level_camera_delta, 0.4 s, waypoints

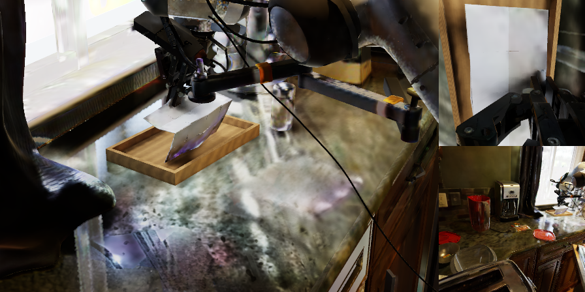R -85 507 1284, -26 95 19, -76 -32 57, 9. Camera 612, 0 43 90, 100 0 0

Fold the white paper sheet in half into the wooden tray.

R491564514502500502491
